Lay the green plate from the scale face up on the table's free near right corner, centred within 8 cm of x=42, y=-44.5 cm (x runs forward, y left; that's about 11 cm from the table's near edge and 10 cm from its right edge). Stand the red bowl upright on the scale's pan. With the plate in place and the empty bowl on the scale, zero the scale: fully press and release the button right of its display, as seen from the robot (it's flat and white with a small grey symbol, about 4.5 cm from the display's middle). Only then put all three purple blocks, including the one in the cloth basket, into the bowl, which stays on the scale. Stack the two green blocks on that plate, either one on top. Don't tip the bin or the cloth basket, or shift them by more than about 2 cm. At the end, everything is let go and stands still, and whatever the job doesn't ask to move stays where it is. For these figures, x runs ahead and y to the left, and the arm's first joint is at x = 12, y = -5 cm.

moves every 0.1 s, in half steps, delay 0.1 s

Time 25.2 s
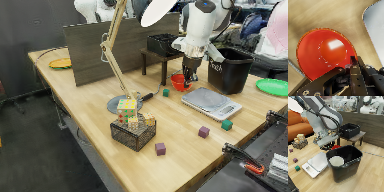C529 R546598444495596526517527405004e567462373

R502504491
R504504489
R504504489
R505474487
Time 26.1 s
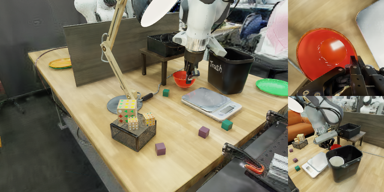C529 R548590441498597524511524404004e567459368

R545432378503528503496
R545454398501522504496
R548472403503522503496
R549484405503522503496e530448424
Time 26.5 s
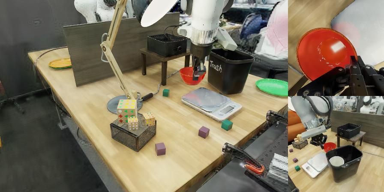C529 R553582426502597524499524403003e567450354

R548492403503522505496e530452422
R538494414503520505496
R525510429504516507496
R519520447504514507496
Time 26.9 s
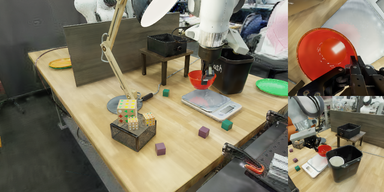C529 R558583416506597524492525403003e567448347

R516524460504512507496
R513522468502512508496
R508520472502510508496
R505516474502508508496
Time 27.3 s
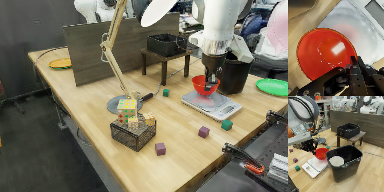C529 R560587413506597525488526404003e567447345

R505514478501508506496
R506512480501506506496
R506512482501506506496
R508512482501506506496
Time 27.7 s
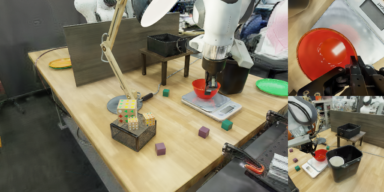C529 R560590411506597525487526404003e567448346

R507506484501506506496
R507500486501506504496
R507498486501504504496
R507498486501504504496
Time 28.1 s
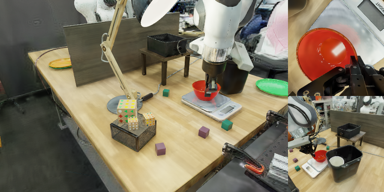C529 R560591411506597525485526405003e567448347

R507498486501504504496
R507498486501504504496
R507498486
R505498487
R504496489
R500496492
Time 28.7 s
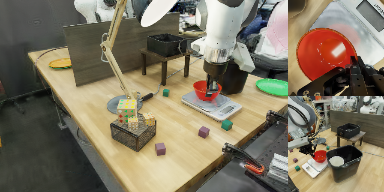C529 R561592410505596526484526405003e568447347

R499496496
R496496501
R497498503
R497498505
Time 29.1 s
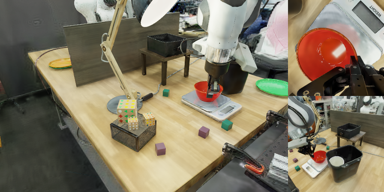C529 R562591408505597525483526405003e569446346

R497498505
R497498505500500500518
R497498505500500500518
R497498505500500500517
R497498505500498500508
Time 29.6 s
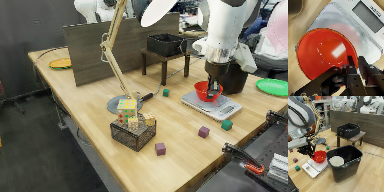C529 R562591408505597525483526405021e569446346

R497498505
R497498505
R497498503
hold
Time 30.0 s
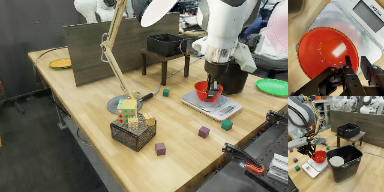C529 R561591409504597525483526405022e569446346

hold
hold
hold
R500472492
